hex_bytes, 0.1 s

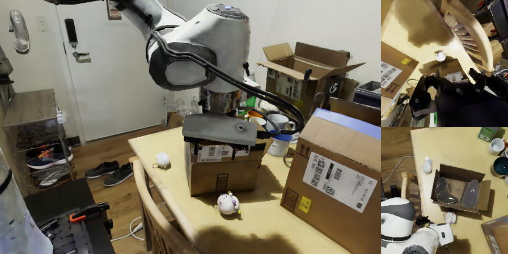R 71 351 491, 3 98 21, -98 -2 20, 85. Camera 594, 1 48 88, 100 -3 0

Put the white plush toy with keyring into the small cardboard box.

8277A48797DD7DD76F000
